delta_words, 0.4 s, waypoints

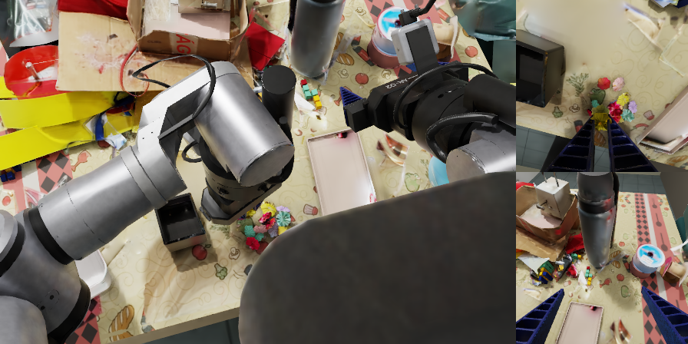R 168 657 393, -33 59 74, 91 0 41, 103. L -16 773 233, 0 100 0, 78 0 62, 17. Camera 836, 0 93 36, 100 0 0

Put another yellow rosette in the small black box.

L left 57 up 15 near 15 tipaway 0 close 17
